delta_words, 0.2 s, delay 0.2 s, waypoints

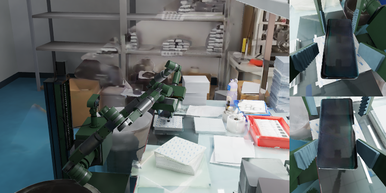R 128 781 1817, 21 82 53, 93 0 -38, 75. L 156 765 1882, -24 74 -63, -93 1 37, 86. Base. Camera 873, 0 34 94, 100 0 0

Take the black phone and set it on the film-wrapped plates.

R right 4 down 2 near 2 tipaway 0 close 41 L right 0 tipaway 0 open 1 B500500500
